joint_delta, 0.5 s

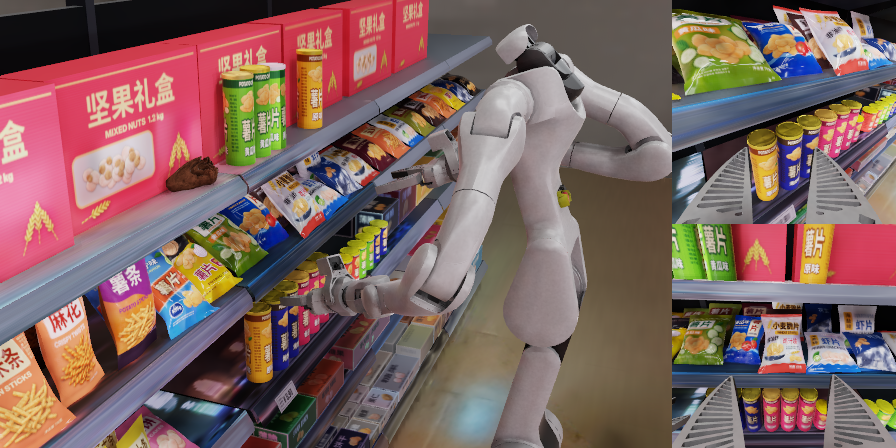R joints -142 3 9 -167 4 -25 6, 363 -261 164, 94 -1 -34, 0 -100 3, 119. L joints 69 54 56 -110 -38 -4 18, 488 31 -63, 77 -51 -37, -56 -83 -1, 82. Camera -270 1664 785, 35 -87 -34, -93 -38 0

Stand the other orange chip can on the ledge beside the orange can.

L501419483670526432421502
